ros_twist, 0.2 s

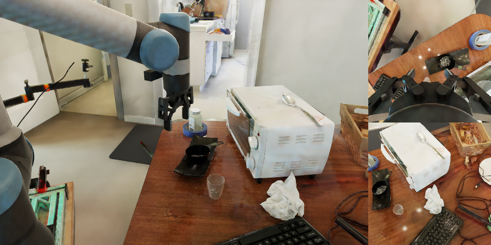R 437 169 201, 0 0 -100, 80 60 -1, 85. Camera 231 -472 542, 30 84 -45, 94 -34 -1

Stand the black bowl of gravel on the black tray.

finished: true
